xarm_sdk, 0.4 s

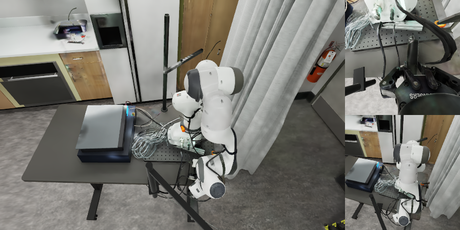R 19 -270 31, -14 54 -83, 98 -5 -20, 41. Camera -116 -743 1155, -1 64 -77, 100 2 0
arm.set_servo_cartesian([18.9, -270.3, 31.1, -166.4, -31.3, 80.0])
arm.set_gripper_position(399)

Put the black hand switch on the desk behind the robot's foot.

arm.set_servo_cartesian([20.5, -273.6, 18.1, -165.7, -31.0, 79.6])
arm.set_gripper_position(7)
